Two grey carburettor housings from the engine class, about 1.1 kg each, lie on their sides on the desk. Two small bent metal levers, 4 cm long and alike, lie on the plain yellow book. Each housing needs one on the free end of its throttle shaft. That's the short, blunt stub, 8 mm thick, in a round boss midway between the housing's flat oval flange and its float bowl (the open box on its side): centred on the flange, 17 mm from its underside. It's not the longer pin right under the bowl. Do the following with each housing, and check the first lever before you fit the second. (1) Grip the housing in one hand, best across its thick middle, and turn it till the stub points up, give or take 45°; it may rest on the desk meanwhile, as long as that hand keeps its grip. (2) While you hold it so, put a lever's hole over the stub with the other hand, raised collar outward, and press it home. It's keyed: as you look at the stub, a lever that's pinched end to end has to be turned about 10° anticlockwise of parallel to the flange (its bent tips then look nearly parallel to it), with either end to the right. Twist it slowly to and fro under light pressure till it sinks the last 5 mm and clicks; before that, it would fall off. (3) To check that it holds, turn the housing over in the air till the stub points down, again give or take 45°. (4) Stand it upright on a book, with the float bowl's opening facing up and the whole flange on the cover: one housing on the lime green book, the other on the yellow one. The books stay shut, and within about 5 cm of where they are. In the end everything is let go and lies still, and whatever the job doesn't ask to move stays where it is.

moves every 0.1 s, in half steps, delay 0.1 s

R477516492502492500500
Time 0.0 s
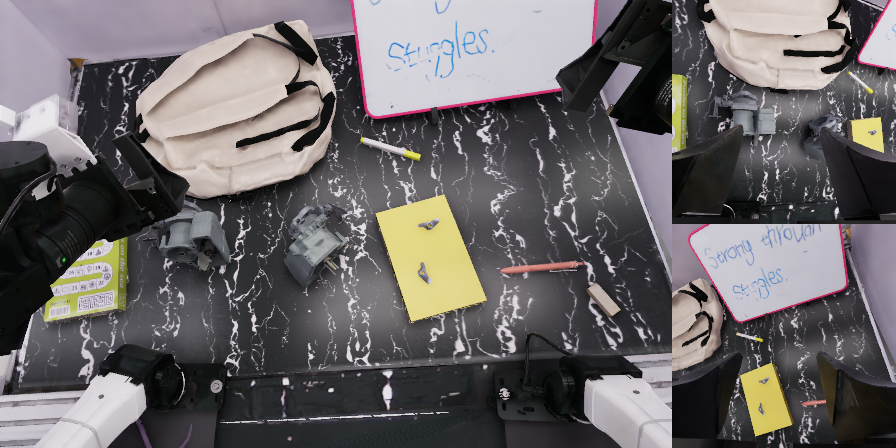C569 R568595331496544590596525492086 L433618310503559581594472517087

R451532484502484500500
R430544477504478500500
R424534476512476501500
R427522482518478501500
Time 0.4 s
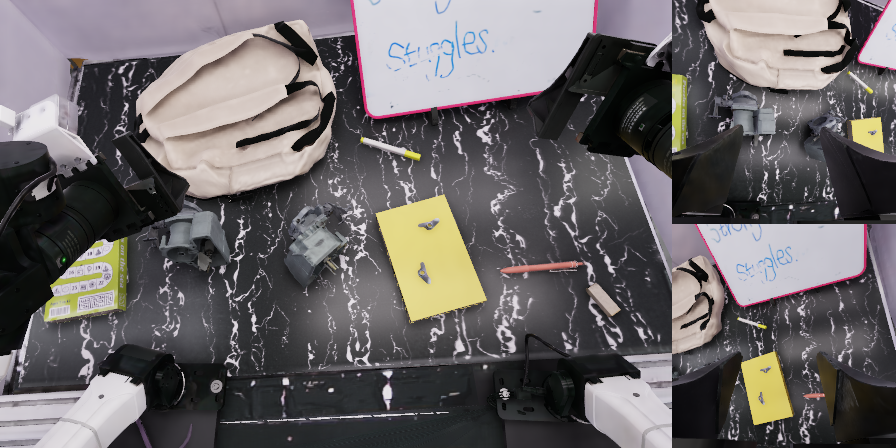C569 R559605326486548586597525502086 L433618310503559581594472517087

R433518487520482504500
R433516491520482504500
R433518491520484504500
R433520491520484504500
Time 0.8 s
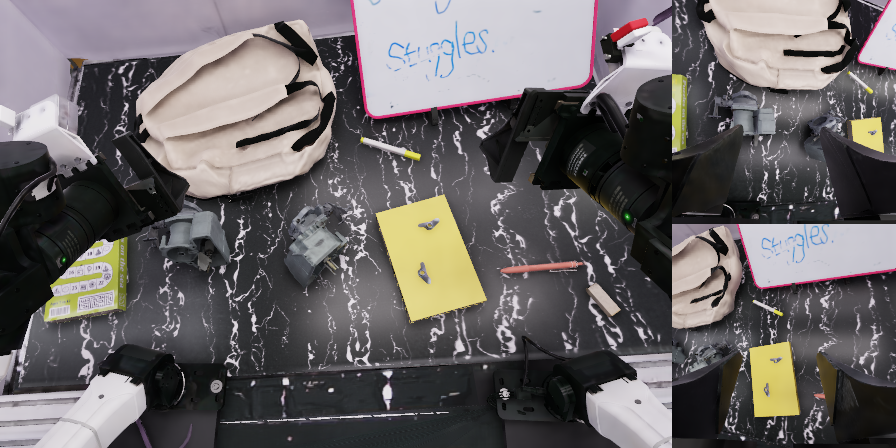C569 R547613321473547584596524517086 L433618310503559581594472517087

R433518489520484506500
R434516491521484508500
R433516491521484508500
R431514491521484510500
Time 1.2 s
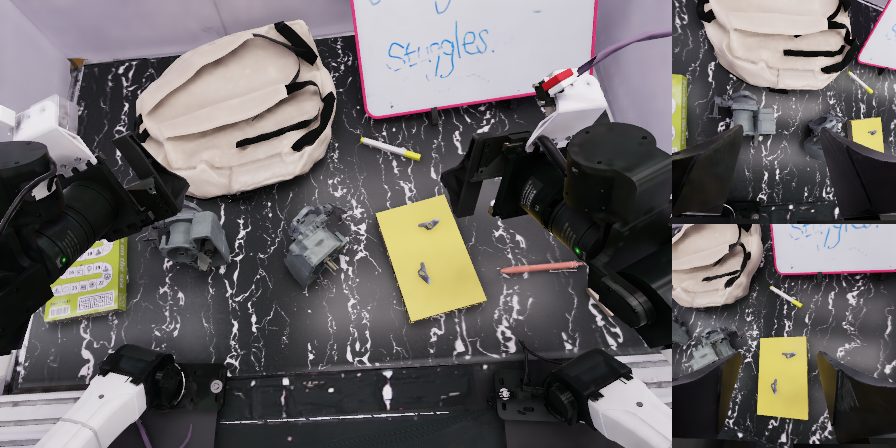C569 R536622316462545581592523531086 L433618310503559581594472517087

R429514489519484510500
R429512489519486510500
R429514489519486510500
R429518489519486510500
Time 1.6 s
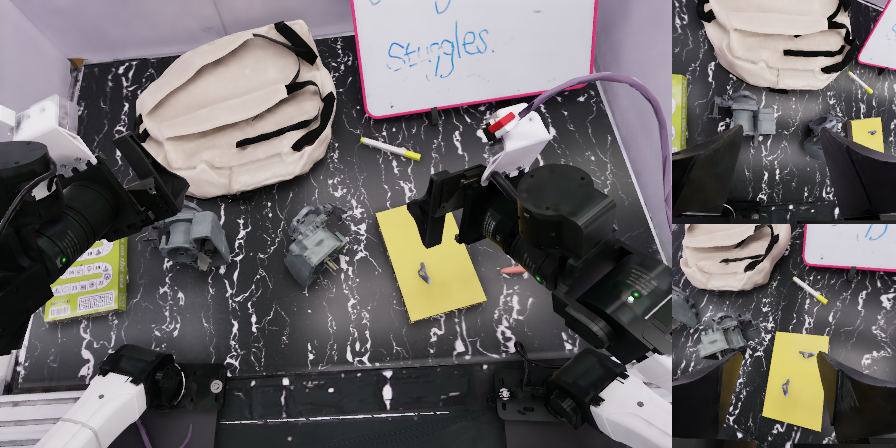C569 R524629311451542577587522544086 L433618310503559581594472517087

R429522489517486511500
R429520489517486511500 L475510490495498508500
R425516486517484513500 L451518482489496515500
R425512486519484513500 L436526475485496519500
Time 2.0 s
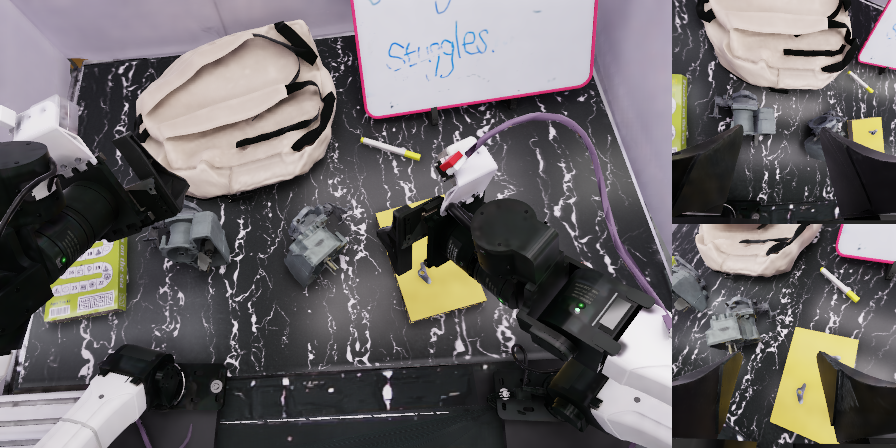C569 R514638306442541571581521554086 L432619309501560580594473519087

R425512484519484513500 L430530471482498523500
R431506487519486513500 L440528469484502521500
R437502489517488513500 L450526472484506521500
R446494494517492513500 L460524475487506517500
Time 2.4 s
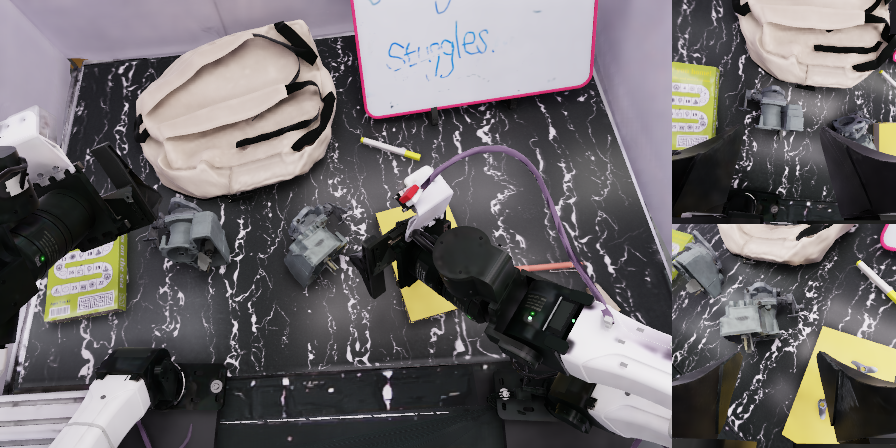C569 R504646300434539564574521564086 L421622306491565575595483526087

R454490496517492513500 L465520479487506515500
R462488497517494511500 L469518482489506513500
R466490497515496511500 L473516484491504511500
R470488498513496509500 L477516486491504511500
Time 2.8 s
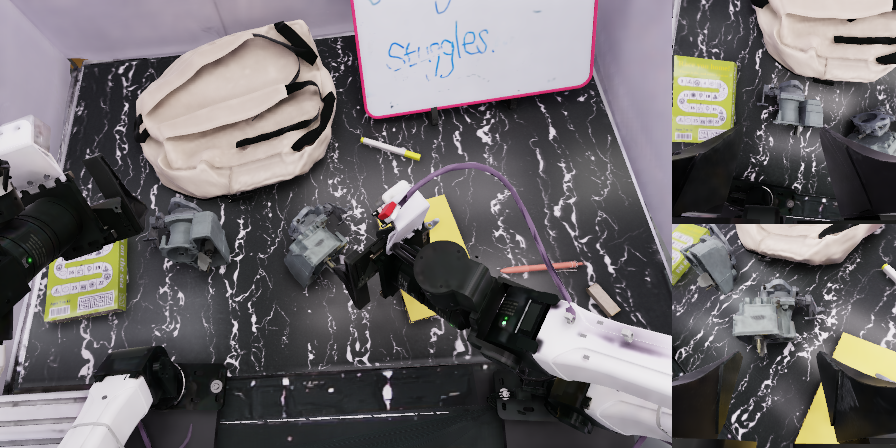C569 R498649298429536561570521568086 L416624303487568572596490526087

R474490500511498509500 L479514486493504510500
R478488502511498509500 L481512487493504508500
R480488502511498509500 L481512488493502508500
R482490501512498507500 L483510489493502508500
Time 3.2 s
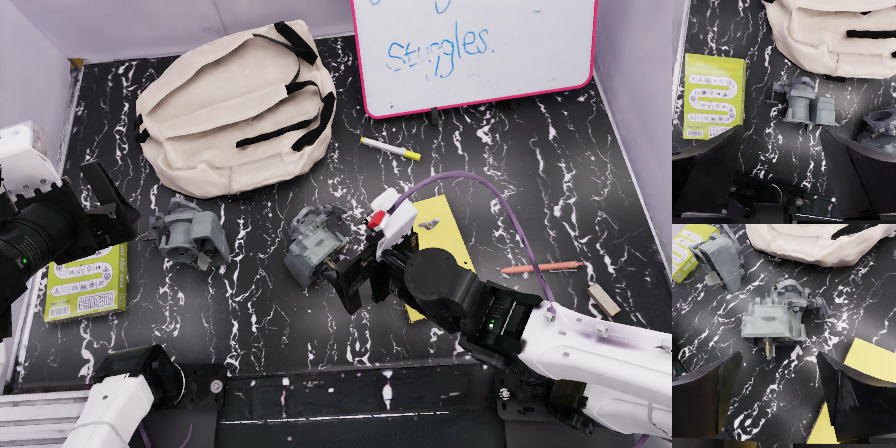C569 R495650297427534560568521571086 L413625302485569570596494526087

R482490499512498507500 L485512491493502508500
R480492496510498507500 L481512488493502508500
R482492499510498507500 L481512488494502506500
R486490501510500505500 L485510491496502504500
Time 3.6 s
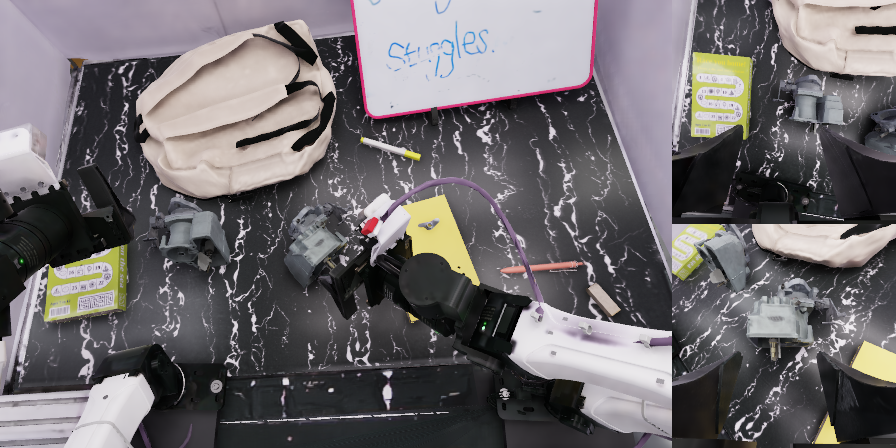C569 R492651295426533558566520573086 L410626301483570569596497527087

R492486505510502505500 L492508493
R494484506508502507500 L498508496
R495484508508504507500 L500506498
R497484508508504505500 L498504498
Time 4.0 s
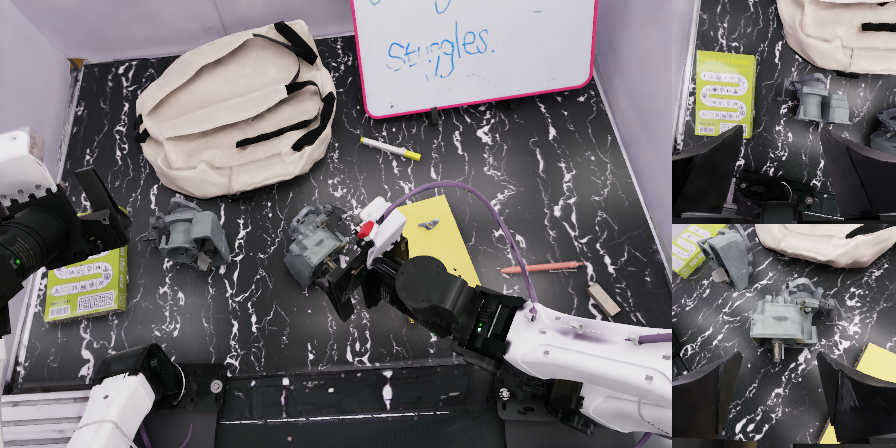C569 R491651295425532558565520573086 L410627301483571568596498526087

R497486508508504505500 L498504498
R498488506506502504500
R498492504
R500496502
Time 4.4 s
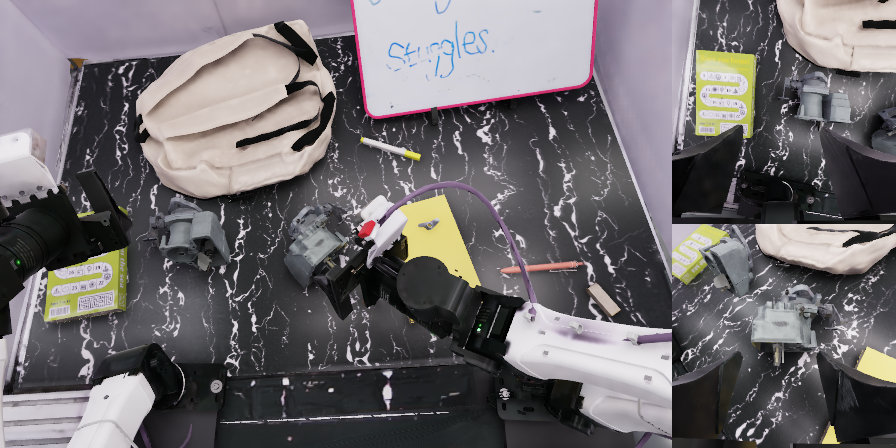C569 R491650296425529559565520573086 L410627300483571568597498525087

hold
hold
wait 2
R490502505502500502500
R477504510504500504500
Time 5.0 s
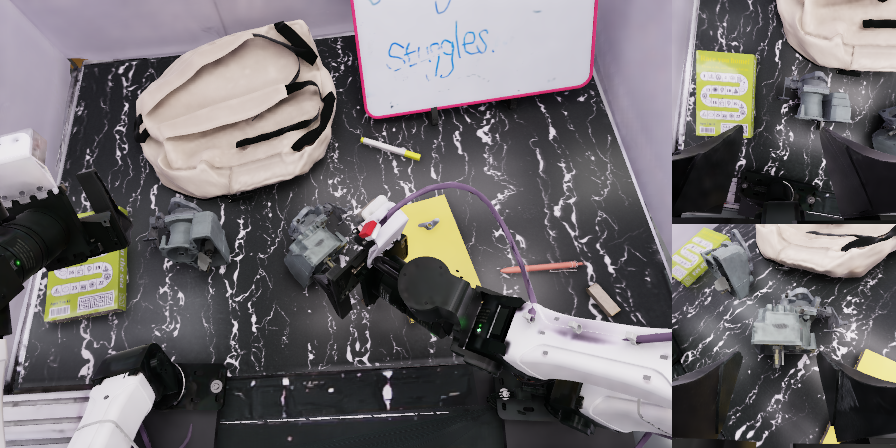C569 R491649296425528560565520573086 L410627300483571568597499525087

R471506516
R469500518504502504500
R466482519503502508500
R464468523505500512500
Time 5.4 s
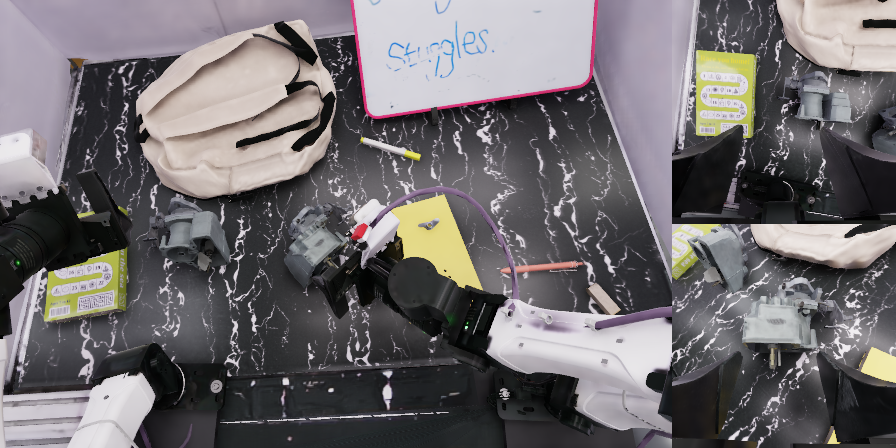C569 R489655297426531560566518573086 L410627300483571568597499525087

R464468523505500512500
R468474522505500510500
R471482518503500508500
R473482518503500508500
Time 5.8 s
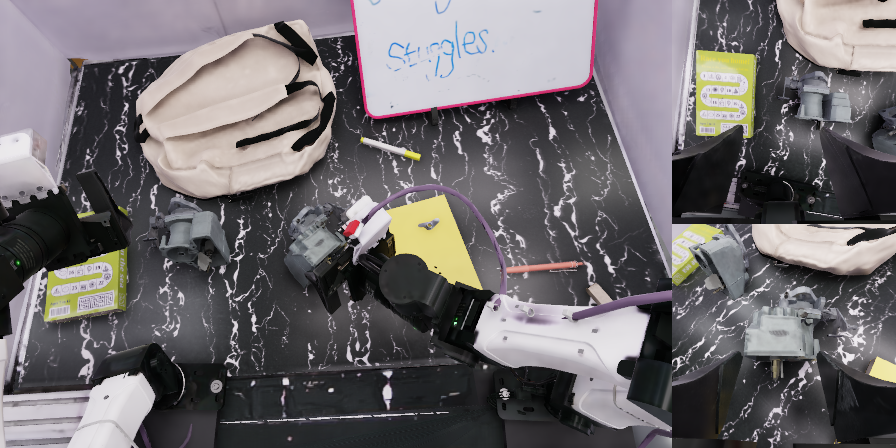C569 R486655299426530560566518573086 L410627300483571568597499525087

R475484516503500508500
R477486516503500508500
R479486514504500506500
R481480515504500506500
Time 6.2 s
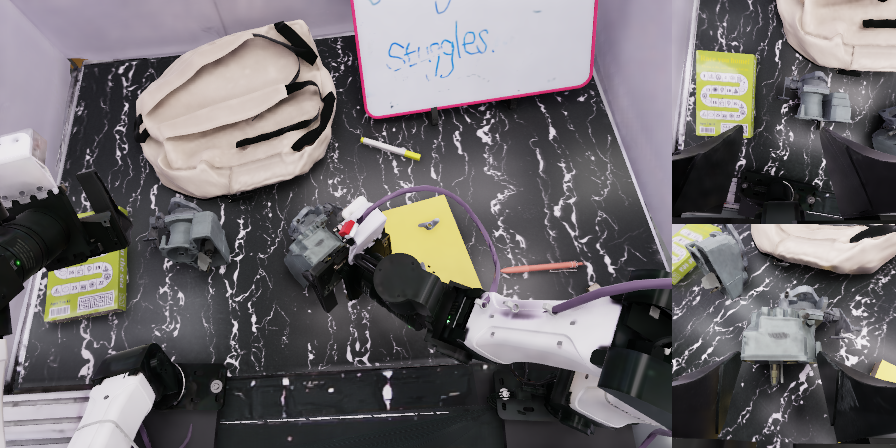C569 R485658299426530560566518573086 L410627300483571568597499525087

R481476513503500508500
R483476511501500508500
R483478511502500506500
R485478511502500506500
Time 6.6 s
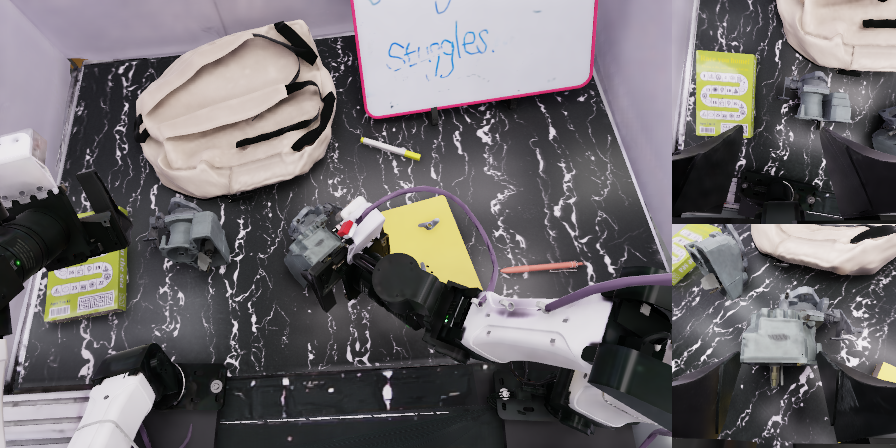C569 R485657300426529560566518573086 L410627300483571568597499525087

R485478511502500506500
R487482509502500506460
R494490506500500502460
R498498504500500502460
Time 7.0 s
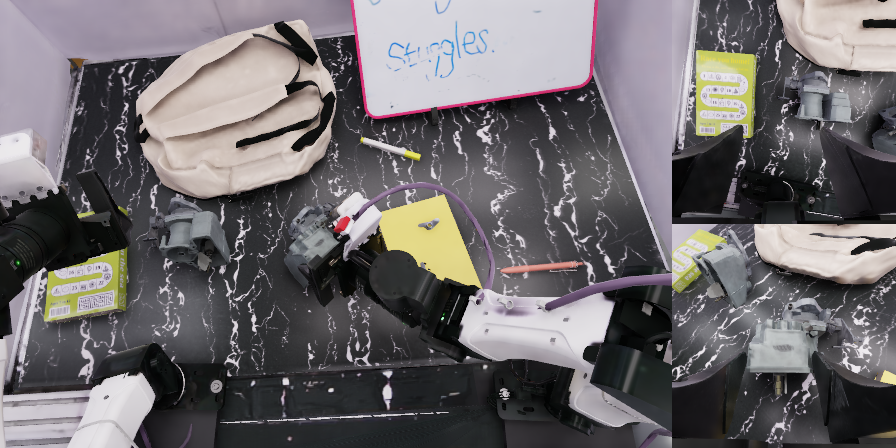C569 R483655301425527560566519573067 L410627300483571568597499525087

R500500504498498500460
R500500502498498500460
R498500502498498500460
hold
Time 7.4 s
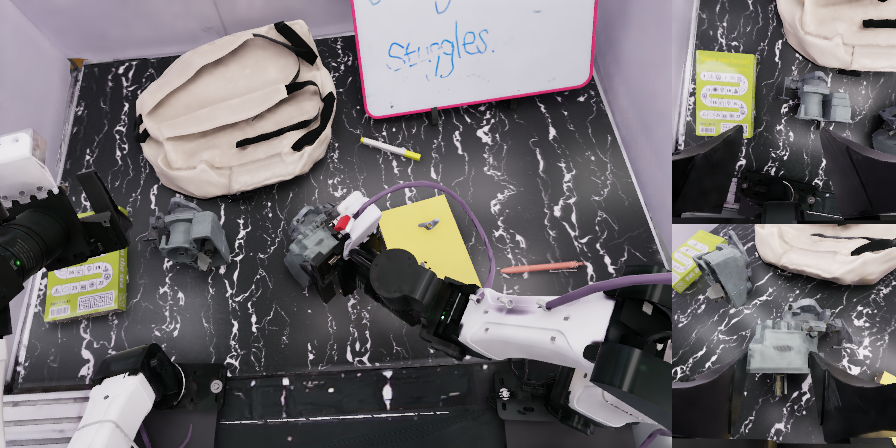C569 R483655301425527560565519573067 L410627300483571568597499525087

hold
hold
hold
hold
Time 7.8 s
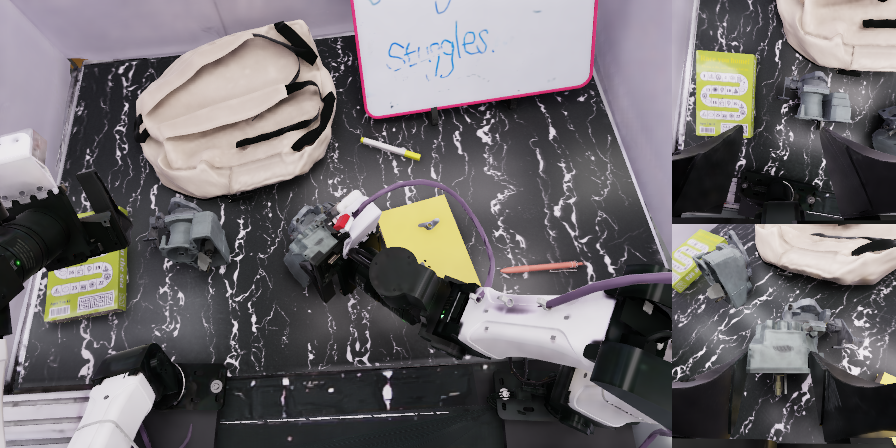C569 R483655301424527560565519573067 L410627300483571568597499525087

hold
R501498488502512500490
R504496476502522500490
R504498468502534500490
R509500465500542500490
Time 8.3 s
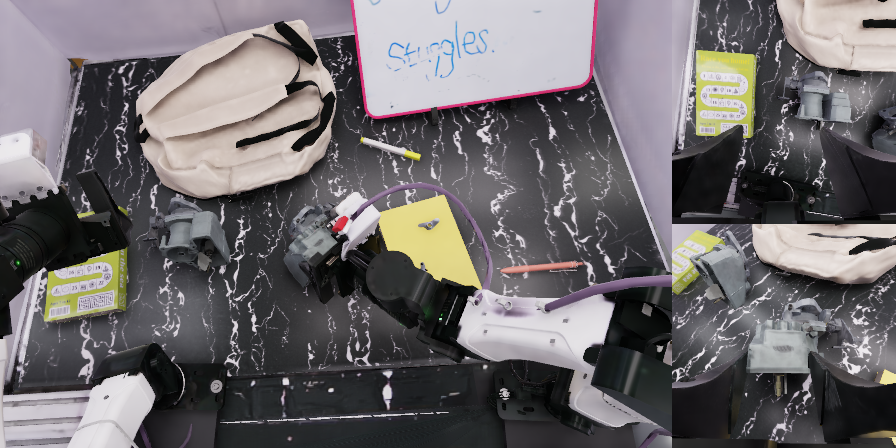C569 R483655300429527565570519569067 L410627300483571568597499525087

R511504461500544498490
R515510459498546496490
R503490460494546506490
R491470463491546513490
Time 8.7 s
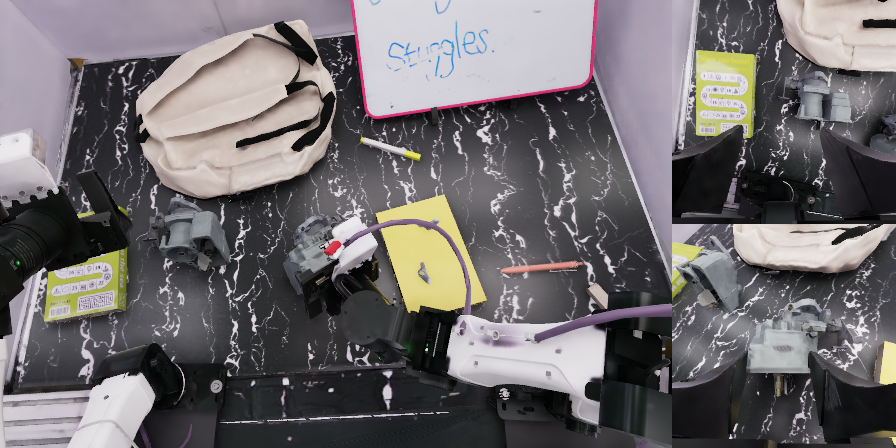C569 R482655294443528577582518554067 L410627300483571568597499525087

R479448484487546517490
R469424506484546523490
R471414518486540527490
R472412528484542525490
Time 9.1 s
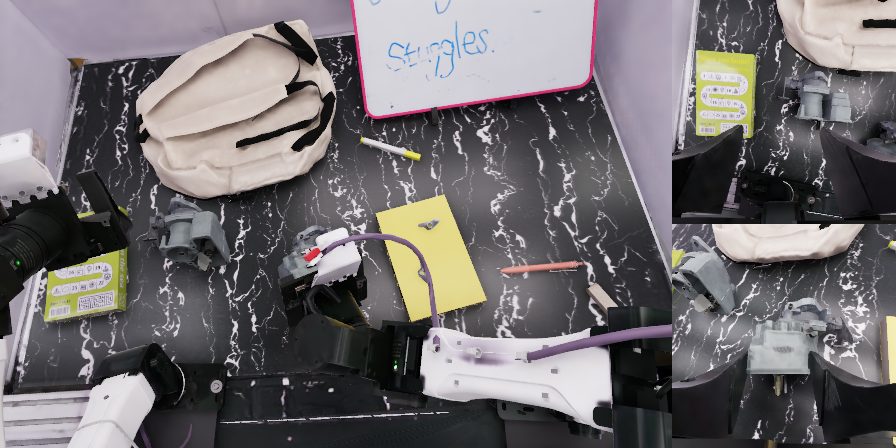C569 R479653292457538581590519539067 L410627300483571568597499525087

R473410536482546523490
R468408546478548520490
R472408554479550518490
R480412557477548518490
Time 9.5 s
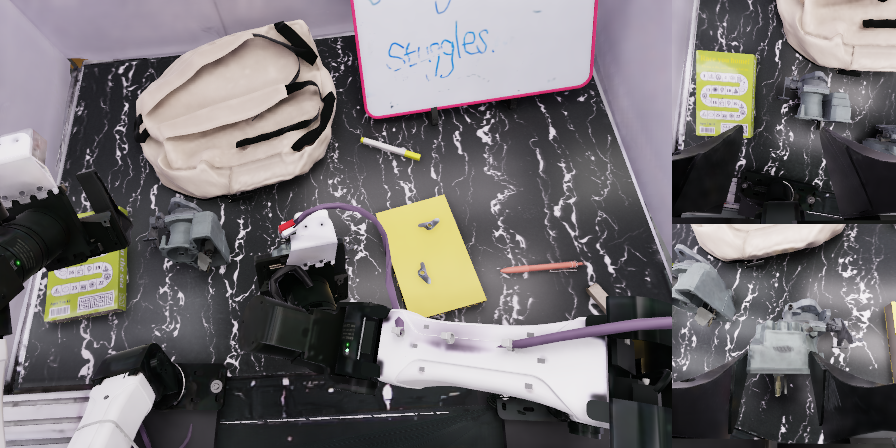C569 R474650295470554579595521521067 L410627300483571568597499525087

R488414557477546516490
R492416556477546516490
R496418556477544516490
R498422554477542518490
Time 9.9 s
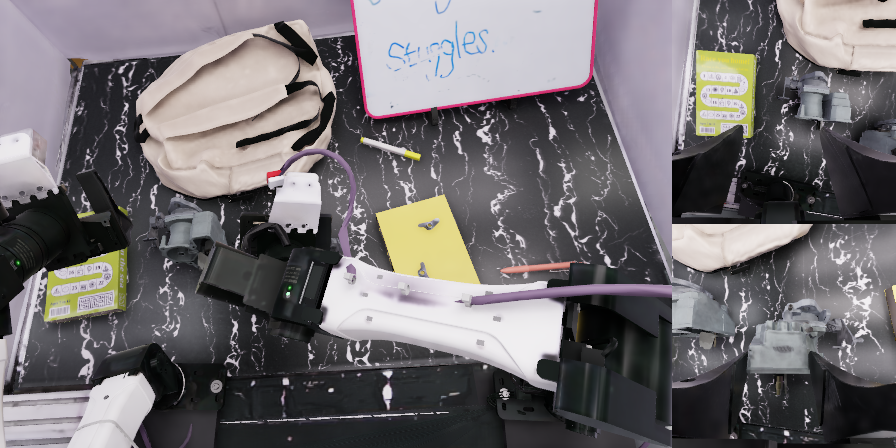C569 R471649301486570570598521498067 L410627300483571568597499525087

R502426552476542520490
R506430551474540520490
R508434547474540520490
R509438543472538522490
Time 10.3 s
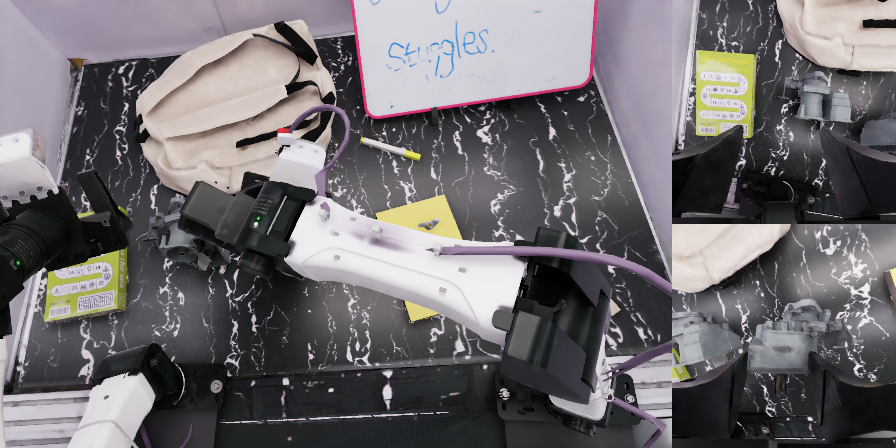C569 R471648309496583555595521475067 L410627300483571568597499525087

R509440539472536524490
R512446533468536526490
R514452527466534527490
R514456523466534529490
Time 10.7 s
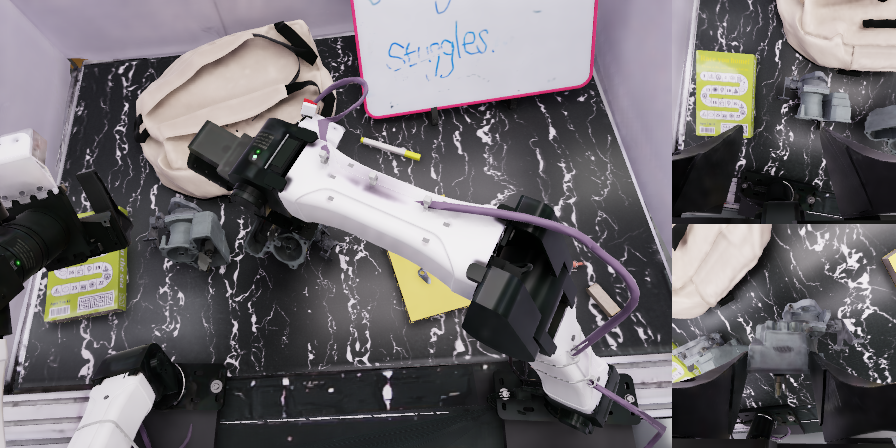C569 R473648316499592539587520455067 L410627300483571568597499525087

R515460519465534531490
R513460515465534533490
R509460513465532537490
R509462509465532539490
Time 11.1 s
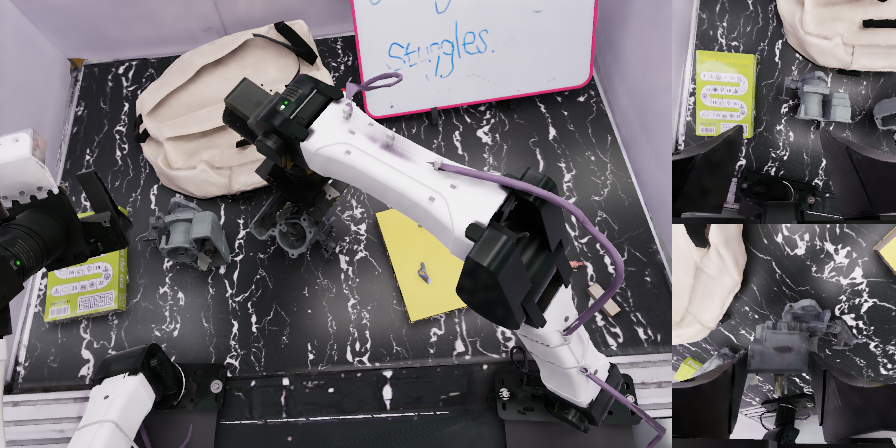C569 R478651322497597522575517436067 L410627300483571568597499525087

R512468505465532539490
R516476495465532539490
R515476489465530541490
R515476481471528540490
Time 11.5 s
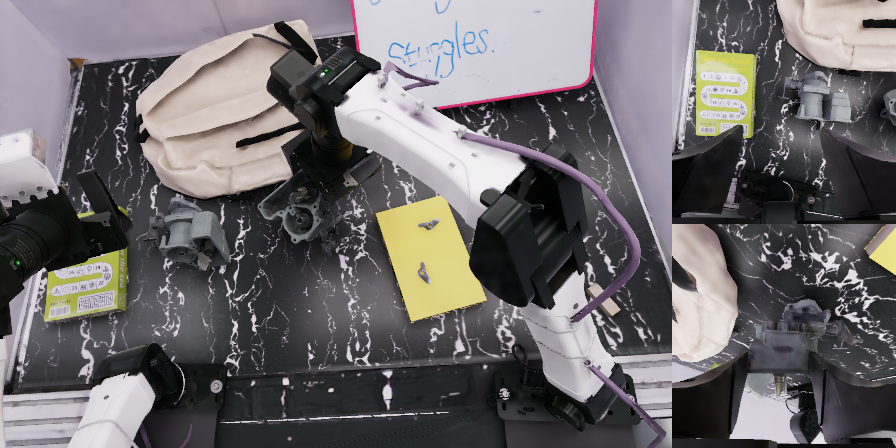C569 R484655327487599507560513421067 L410627300483571568597499525087

R514476477475526536490
R514478475477524534490
R514480473478522530490
R514482471478520528490
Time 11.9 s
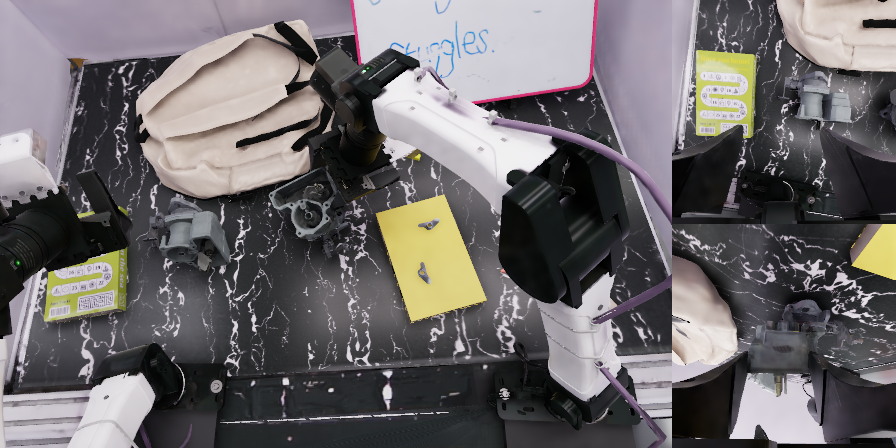C569 R489658327476597498547510412067 L410627300483571568597499525087

R516484469480520527490
R515486467480518525490
R515486467482518523490
R519490463483516519490 L522504506500516500495
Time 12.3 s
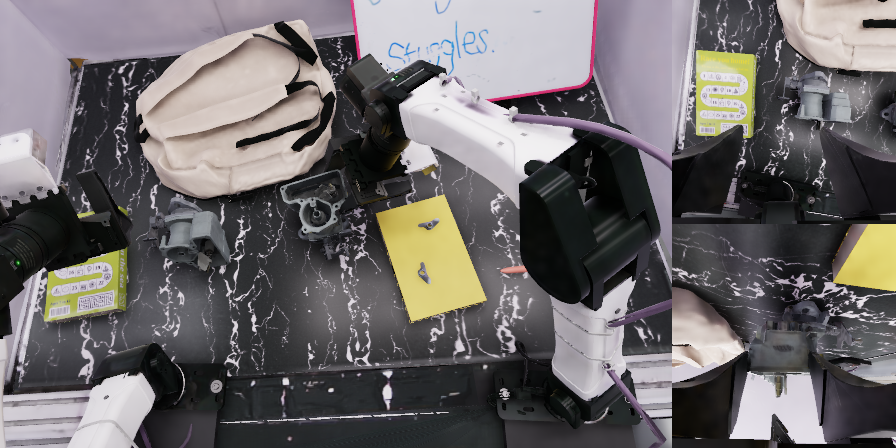C569 R493662327468594493535505407067 L410627300483571568597499525087

R525496458481514515490 L543510511500532500495
R517492459485508511490 L563516517500546498500
R511490459487502507490 L575516520502556498500
R509488461488500503490 L577514522502560498500
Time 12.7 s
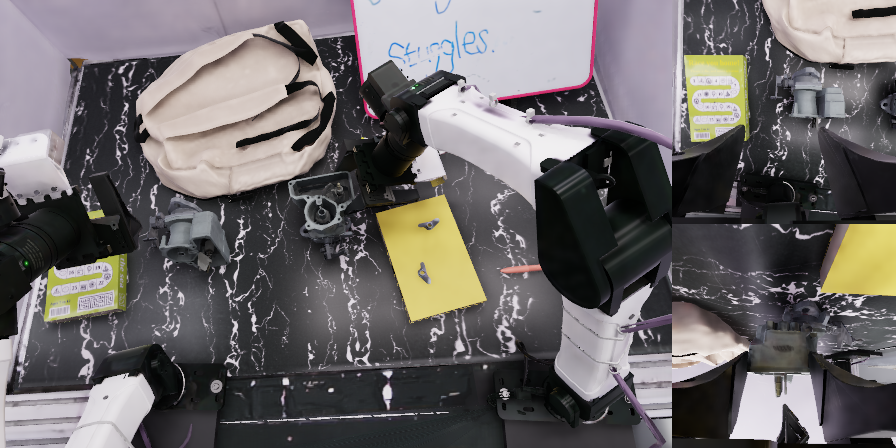C569 R495663327462592493528504404067 L415629301494572569599498512082

R509488461490498501490 L579512522504560498500
R509486461490498501521 L581514522504562498500
R509486461490498501521 L583516522504562498500
R509484465490498501520 L583516522504562498500
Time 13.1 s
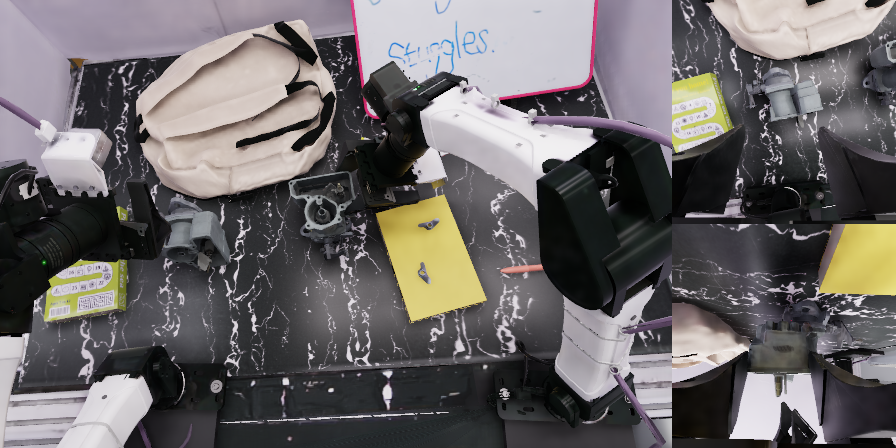C569 R495662326461592492527504404084 L425632304513572569599497485082

R510488469490498499500 L583514520504564496500
R512498471490498495500 L583514520506564496500
R514500471490498493500 L583514518506564496500
R518482475490500493500 L581512516506562496500
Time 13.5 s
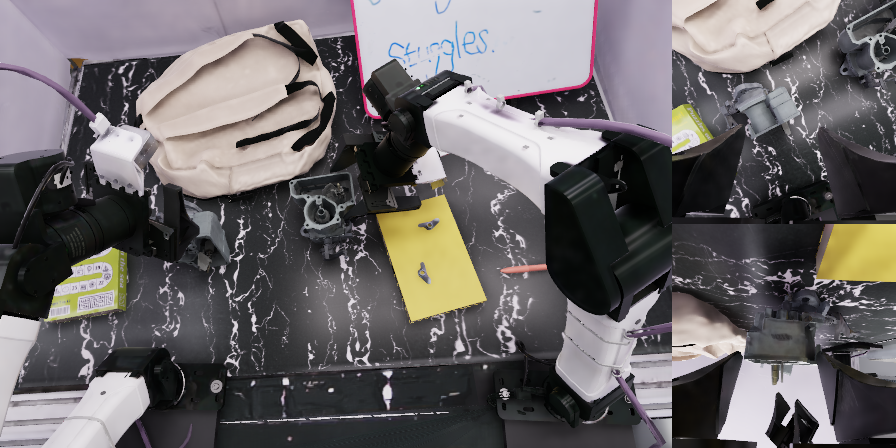C569 R495660325459591492528504404086 L436635307531571563591496459082

R522470478490500493500 L575510514506556496500
R522458480492500495500 L565508511506548494500
R517460485494498496500 L548504506506536496500
R517462483 L542502501504532496500
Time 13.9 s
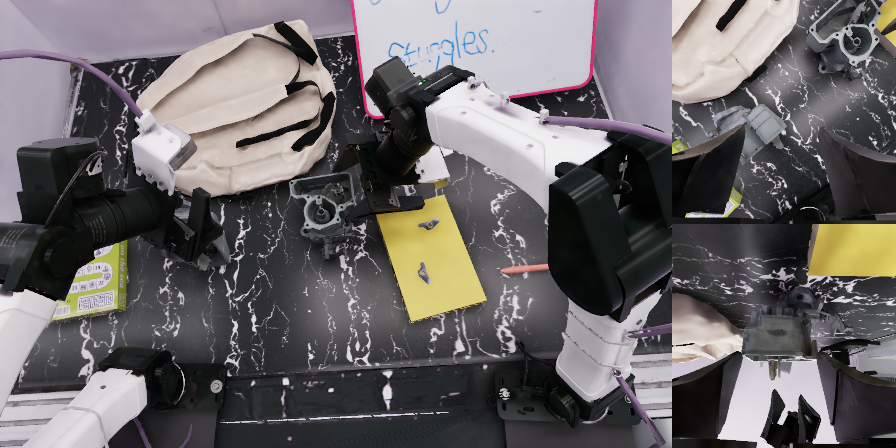C569 R496657325460591490527502404086 L444637309544570556581495441082

R515468481494498496500 L538502499504528496500
R518472479494498496500 L540504499502528496500
R517470481494498496500 L538504499502528496500
R517468483 L536504499502526496500
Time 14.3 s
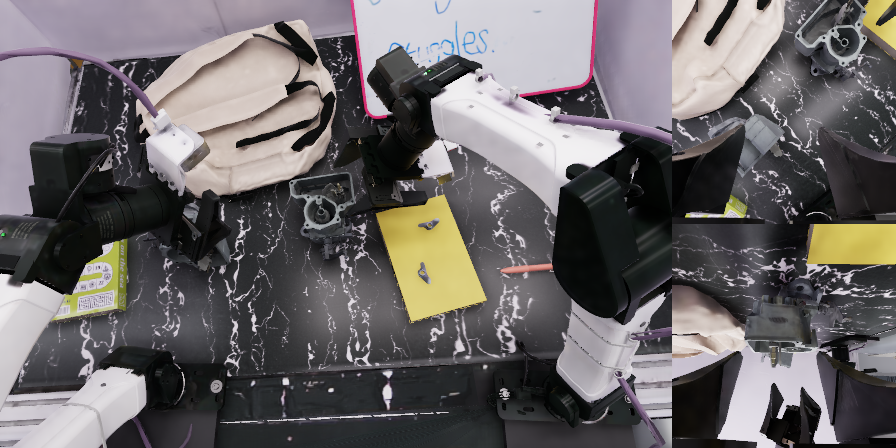C569 R497654325460591490527501404086 L447638310549569553576496435082

R515468485 L536504499502526496500
R515470481 L536502497502526496500
R513478481496498496500 L530502496500522496500
R513482481496498498500 L524500496500516496500
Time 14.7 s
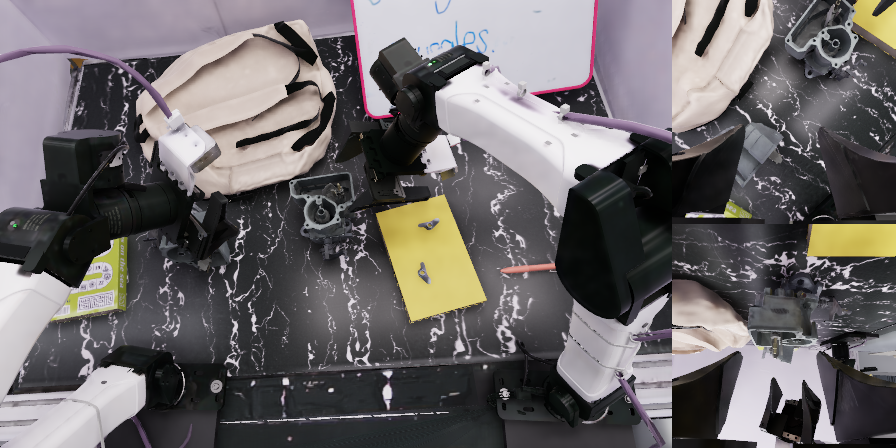C569 R497651325460591490527501404086 L450639310553569549571496429082

R512486481 L520498496500514496500
R512488481496498496500 L519496493502512496500
R512490481496496496500 L519496493500512496500
R512490481496496496500 L517496493500512496500
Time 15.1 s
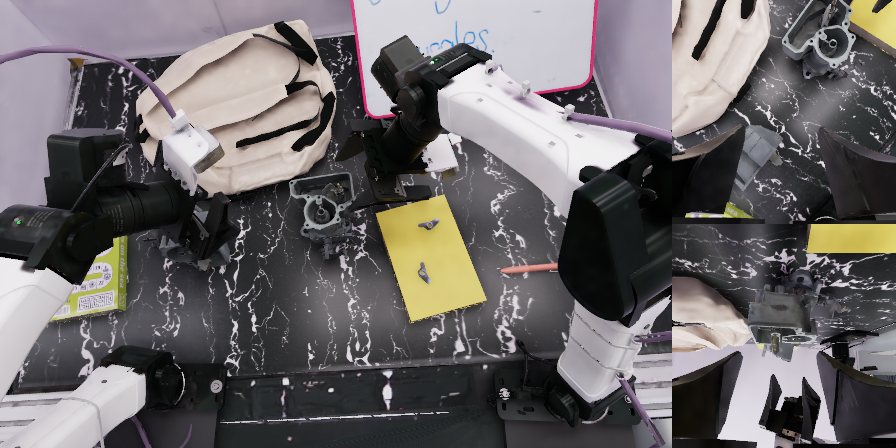C569 R498651325460591490527501404086 L450639311554569549570496428082

R509492485 L515498493500510498500
R507494488 L510498495500506498500
R504498494 L506498496
hold
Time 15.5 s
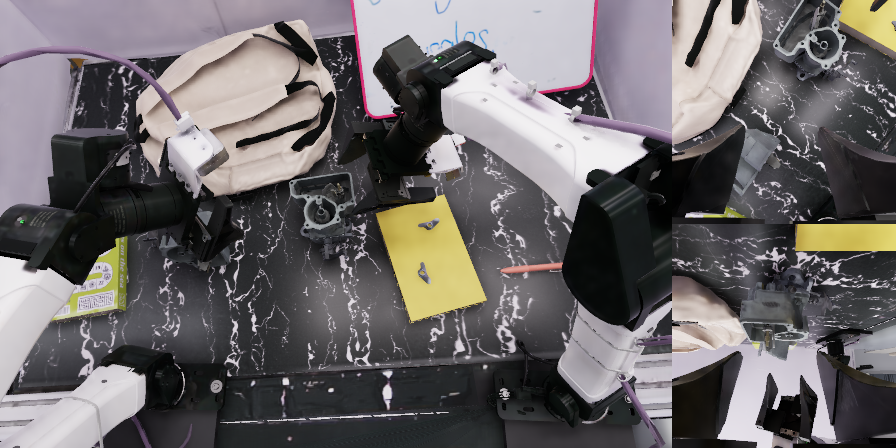C569 R499649323461591488528499404086 L452639310557568546566495425082

hold
hold
R498502504
R498502504
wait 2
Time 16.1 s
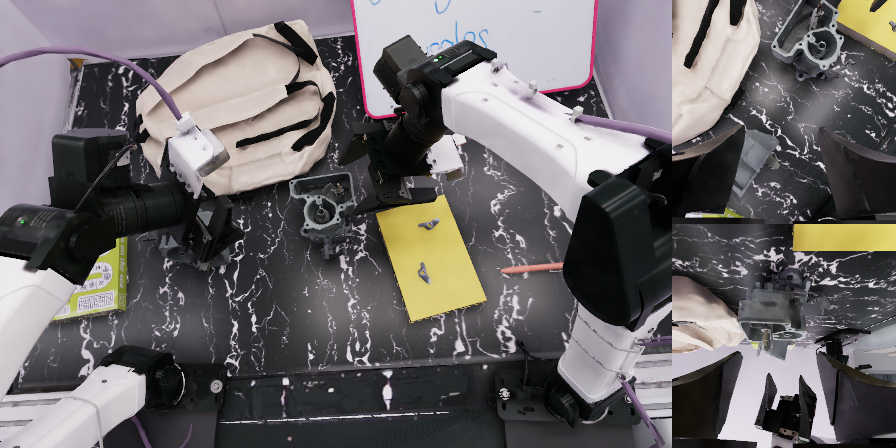C569 R499649323461591488528499404086 L452639310557568546566495425082

R500504502
R500504502
R500504500
hold
R500504502
R500504502
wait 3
R523506484502498494468
R547510467505494486468
R568516451508492481476
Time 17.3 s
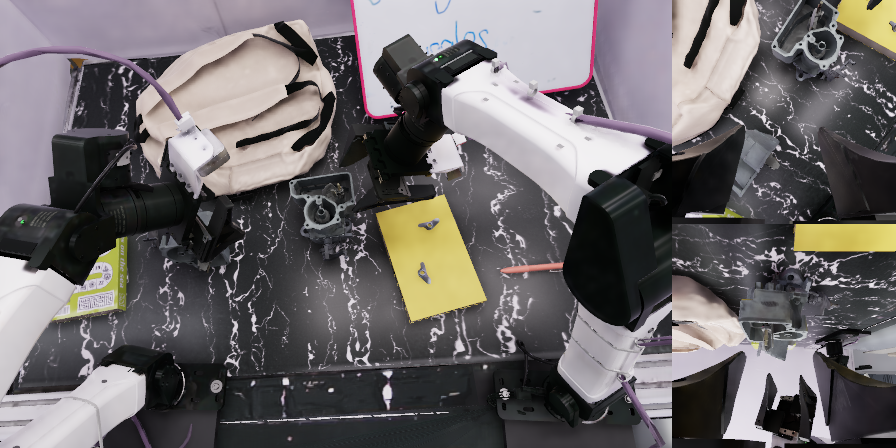C569 R500650322463592488529499404056 L452639310557568546566495425082

R579512442512490477500
R583516442514488477500 L519504508502516500500
R581524444514486475500 L543510513502532500500
R576536446512486473500 L563516521504548498500
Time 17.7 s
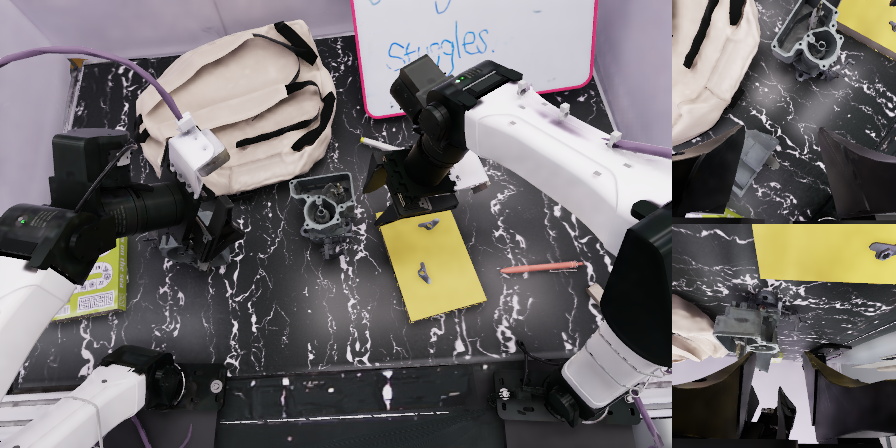C569 R511651313473596491533501406054 L454640310558569544564494423082

R570544449510486473500 L576514526508558495500
R562544455510486475500 L576508528515558493500
R551542458510486477500 L574500528517556489500
R543536465510488481500 L568496523517550489500
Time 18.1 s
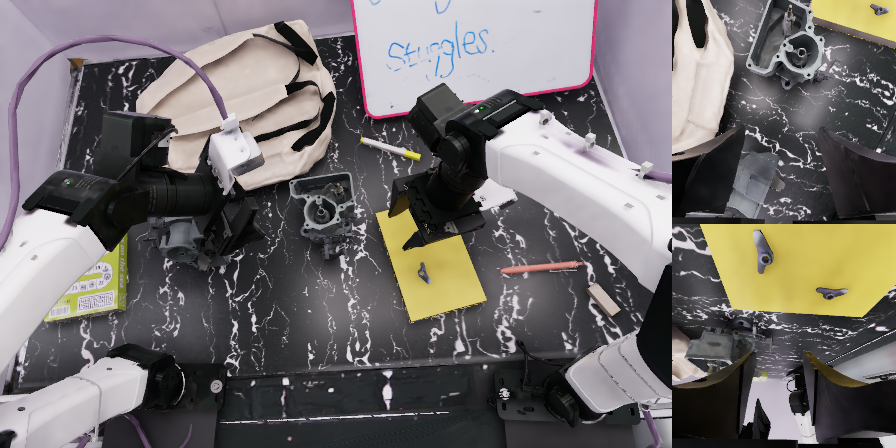C569 R521657306485599493538500407054 L463644312567569527543493410082

R537532469509488483500 L561496521515546489500
R530528472507488486500 L553496516515540489500
R528526474507488486500 L549496514513536491500
R524524476505490488500 L541496509511532491500
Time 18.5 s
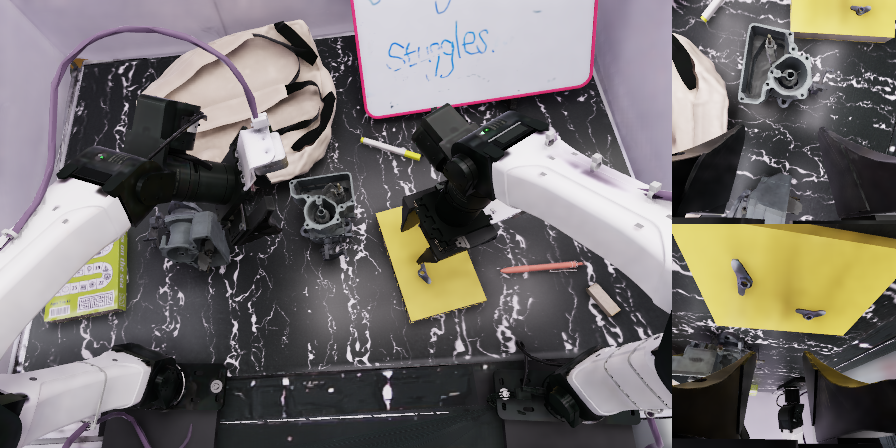C569 R525660303491600496541500409054 L470645315572567517527496404082

R522522476505490488500 L539496509509528491500
R520520477505492490500 L534498507507524490500
R520520479505492490500 L532498504507522492500
R520520479503492490500 L530498504507522492500
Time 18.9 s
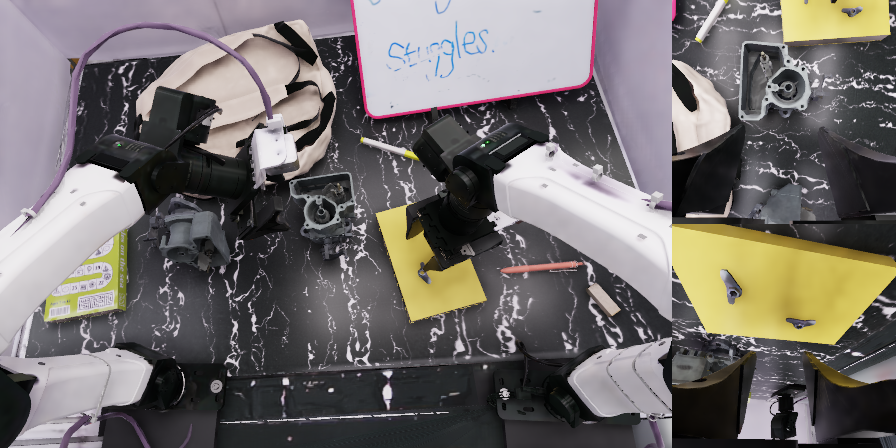C569 R527662300495600497543500410054 L474646316574566512518498402082

R520520479503492490500 L532496504507522492500
R520520479503492490500 L530498504505522492500
R520520477503494490500 L530500502503520492500
R515516481503494492500 L524500498501516492500
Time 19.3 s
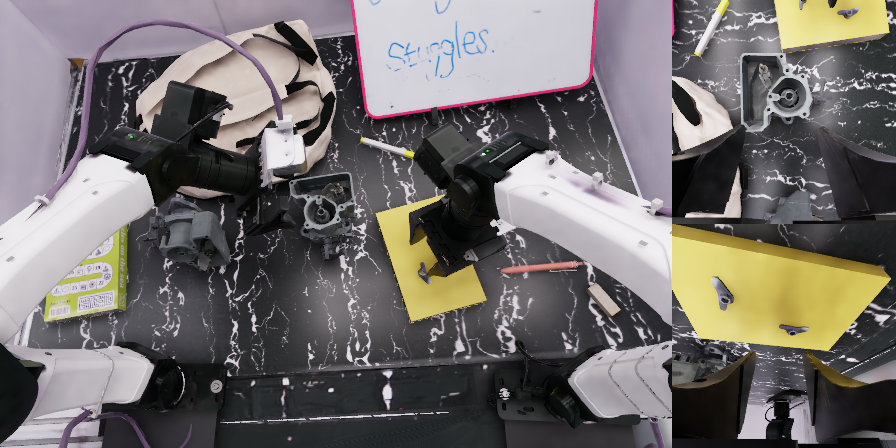C569 R529664299497600498545499411054 L477646318576565508511500401082

R513512485502494494500 L518500495501514492500
R511510489500496494500 L515496493500510494500
R509510489500496494500 L512496495500510494500
R509510489500496494500 L512496495498508494500
